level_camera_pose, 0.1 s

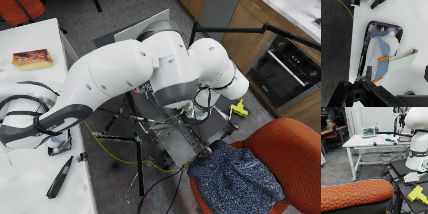R -510 622 198, -24 97 -1, -82 -20 -54, 81. Camera 847, 0 89 45, 100 0 0
R373656299476597499418480446081

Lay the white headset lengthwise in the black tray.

done
